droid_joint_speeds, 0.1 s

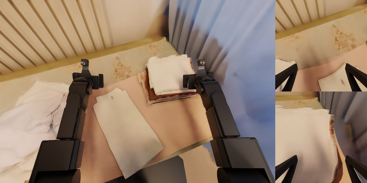R joints -7 9 1 -85 -2 2 37, 611 -263 195, 81 -4 -58, 4 -99 13, 89. L joints 7 -8 0 86 1 -1 -37, 612 265 205, 83 7 -56, 1 -99 -12, 89. Torso joints 60. Base. Camera 218 26 710, 51 0 -86, -1 -100 -1

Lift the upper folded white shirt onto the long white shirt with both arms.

[-0.17, 0.06, -0.14, 0.03, -0.52, 0.27, 0.41, 0.28, 0.15, 0.30, 0.00, 0.00, 0.24, 0.01, -0.51, 0.28, 0.000, 0.000, 0.000, 0.00]
